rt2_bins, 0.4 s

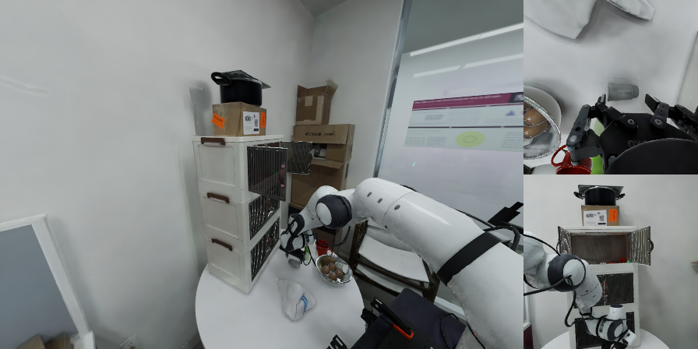R 665 -164 35, 4 -6 -100, 90 43 1, 87. Camera 71 404 831, 84 -48 -26, -50 -87 -2

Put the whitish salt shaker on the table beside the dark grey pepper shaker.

0 99 110 174 117 140 104 0
